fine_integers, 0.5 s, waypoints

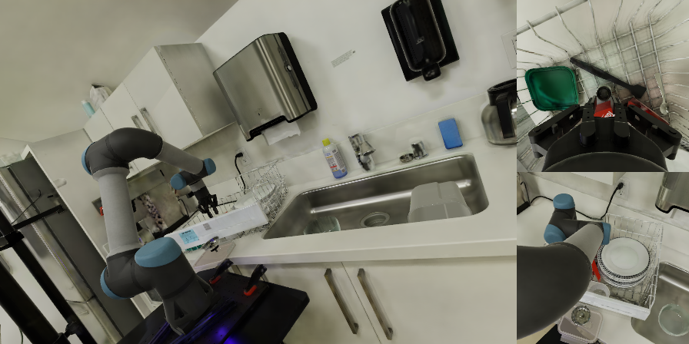R 444 452 233, 1 1 -100, 100 4 1, 30. Camera -191 -807 572, 63 76 -18, 63 -63 -45
44429,45187,23337,21706,22704,161,3017

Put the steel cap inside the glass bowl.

44572,45069,23075,21721,22707,84,3024
